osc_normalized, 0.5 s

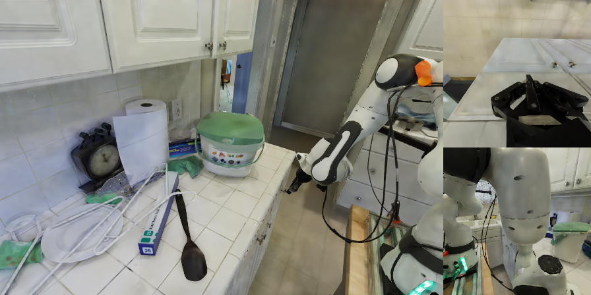R 384 -347 -127, 30 -1 -95, 0 100 -1, 1. Camera 313 559 586, 40 -77 -50, -86 -50 7

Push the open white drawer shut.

[0.001, 0.000, 0.000, 0.000, 0.000, 0.000, 1.00]
